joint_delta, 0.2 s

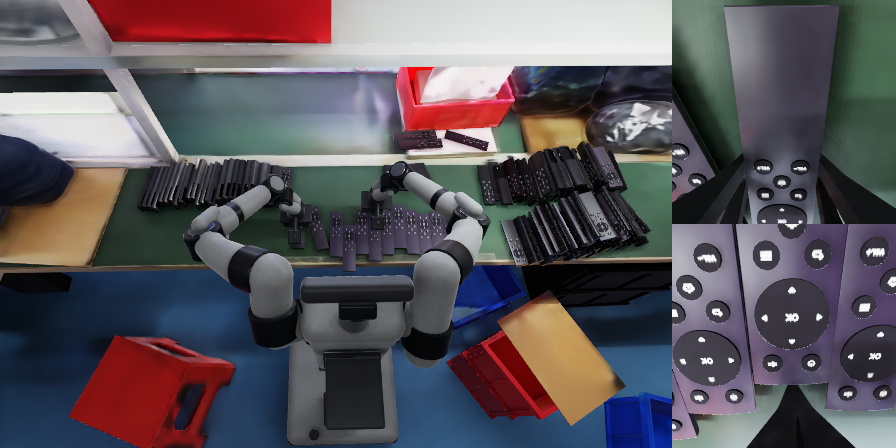R joints -51 28 -63 -71 -56 -49 -55, 454 -121 21, 0 0 -100, 6 100 0, 0. L joints -48 40 -64 -84 -59 -49 -52, 415 143 16, 0 -1 -100, 4 100 -1, 41. Camera -184 47 1194, 45 -3 -89, -4 -100 1

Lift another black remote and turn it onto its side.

R498531474451526529484500 L474519497479537491486491
